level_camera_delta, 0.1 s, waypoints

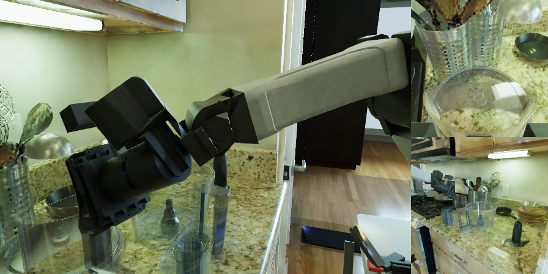R -162 226 398, -75 46 48, 54 0 84, 25. Camera 378, 0 24 97, 100 0 0

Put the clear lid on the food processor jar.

R528423501501500501475
